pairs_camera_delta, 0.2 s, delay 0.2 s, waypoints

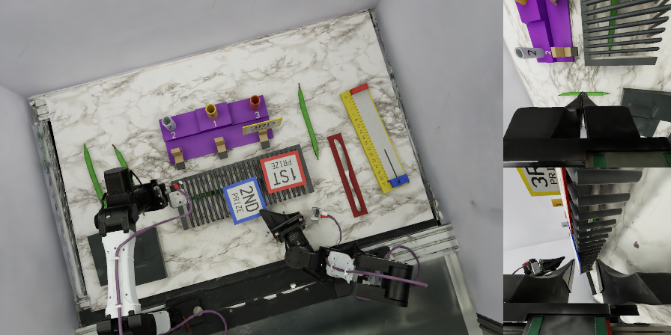R 46 140 1270, -47 -78 41, 19 37 91, 45. L -279 64 1194, 35 -25 90, 24 96 17, 0. Camera 1342, 0 -11 -99

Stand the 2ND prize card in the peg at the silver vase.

R: position x=-18 y=-6 z=-10 rotation rx=+0.9 ry=-2.7 rz=-2.5 grip=-4 | L: position x=+0 y=+0 z=+0 rotation rx=+0.1 ry=-0.1 rz=-0.3
